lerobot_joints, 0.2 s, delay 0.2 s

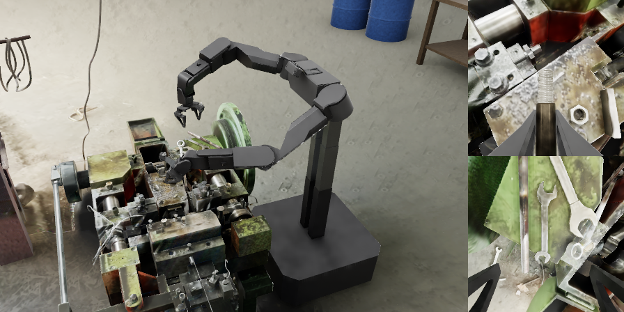R joints -98 38 115 -68 -1 74 -22, 504 -285 124, -8 15 -99, 86 52 0, 100. L joints 60 -2 -47 36 40 -10 -46, 693 43 39, 55 -34 -76, -52 -85 1, 21. Camera 871 1506 1155, -26 -78 -56, -95 32 0
{"right_j1.pos": -98.1, "right_j2.pos": 38.2, "right_j3.pos": 114.9, "right_j4.pos": -67.6, "right_j5.pos": -1.5, "right_j6.pos": 73.7, "right_j7.pos": -21.9, "right_grip.pos": 100, "left_j1.pos": 59.7, "left_j2.pos": -2.5, "left_j3.pos": -46.7, "left_j4.pos": 35.6, "left_j5.pos": 39.8, "left_j6.pos": -10.2, "left_j7.pos": -45.5, "left_grip.pos": 21}

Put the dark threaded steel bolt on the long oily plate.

{"right_j1.pos": -98.1, "right_j2.pos": 38.2, "right_j3.pos": 114.9, "right_j4.pos": -67.6, "right_j5.pos": -1.5, "right_j6.pos": 73.7, "right_j7.pos": -21.9, "right_grip.pos": 100, "left_j1.pos": 57.3, "left_j2.pos": -2.1, "left_j3.pos": -47.6, "left_j4.pos": 34.3, "left_j5.pos": 39.0, "left_j6.pos": -10.2, "left_j7.pos": -43.6, "left_grip.pos": 0}
